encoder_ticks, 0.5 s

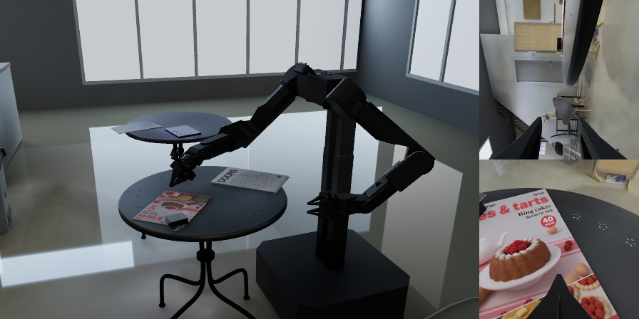R joints -48 2 42 -48 -31 1 31, 673 3 63, 73 40 -56, 48 -88 0, 0. L joints -43 -37 -15 95 -67 45 -11, 194 304 17, 99 -14 -1, -1 -3 -100, 34. Camera 983 1690 791, -32 -88 -34, -94 34 0
1502,2074,2524,1504,1696,2056,2402,0,1562,1630,1876,3133,1291,2562,1918,34

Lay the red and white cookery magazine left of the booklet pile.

1472,2039,2528,1651,1699,2090,2325,0,1592,1632,1884,3081,1299,2578,1920,35
